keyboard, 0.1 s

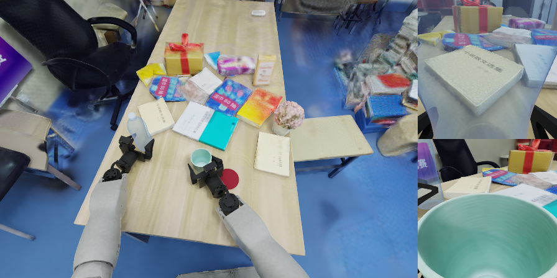R -40 738 383, -51 7 86, 86 0 51, 89. L -288 747 499, 34 10 94, 94 0 -34, 89. Base. Head -5 56. Camera 799, 0 83 55, 100 0 0

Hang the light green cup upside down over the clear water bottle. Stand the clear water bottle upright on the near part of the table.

R> f1
